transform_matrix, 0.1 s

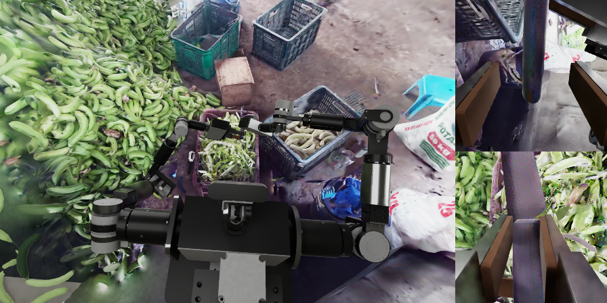R 547 -26 483, 50 46 -74, 3 -86 -51, 16. L 503 -13 470, 0 -95 -30, -14 -30 94, 44. Camera -198 18 1527, 50 2 -87, 6 -100 1
right matrix: 0.866 0.031 0.499 0.547 -0.232 -0.859 0.456 -0.026 0.443 -0.511 -0.737 0.483; gripper: 0.016
left matrix: 0.990 -0.138 0.001 0.503 -0.041 -0.300 -0.953 -0.013 0.131 0.944 -0.303 0.470; gripper: 0.044

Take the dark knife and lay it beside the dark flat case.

right matrix: 0.866 0.030 0.500 0.546 -0.233 -0.859 0.456 -0.025 0.443 -0.511 -0.737 0.483; gripper: 0.009
left matrix: 0.991 -0.137 0.001 0.503 -0.042 -0.307 -0.951 -0.017 0.130 0.942 -0.310 0.468; gripper: 0.037
